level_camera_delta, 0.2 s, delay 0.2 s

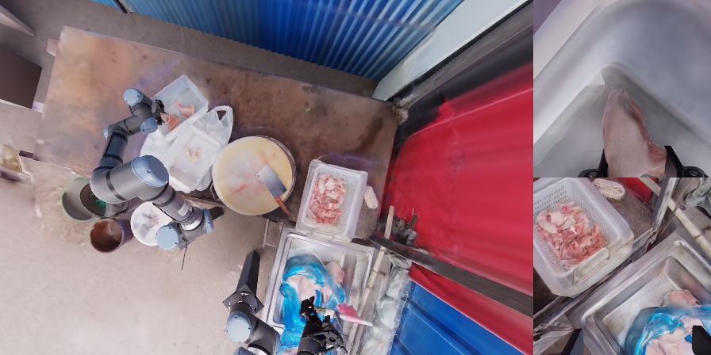R 195 909 -447, 35 89 29, 63 1 -78, 87. L -590 1327 394, 0 100 0, 14 0 99, 46. Camera 1364, -1 100 4, 100 1 0

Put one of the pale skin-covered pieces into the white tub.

L499501499500500500460
